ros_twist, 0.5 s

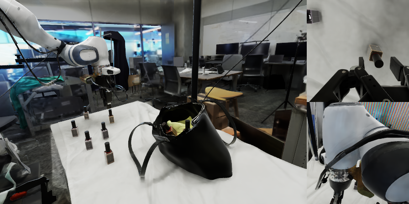R 534 336 110, 1 -1 -100, -2 100 -1, 46. Camera 322 -469 389, 50 80 -32, 84 -55 -5

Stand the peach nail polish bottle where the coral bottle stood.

twist: {linear: {x: -0.001, y: 0.002, z: -0.001}, angular: {x: 0.00, y: 0.00, z: 0.00}}
gripper: {position: 0.046}
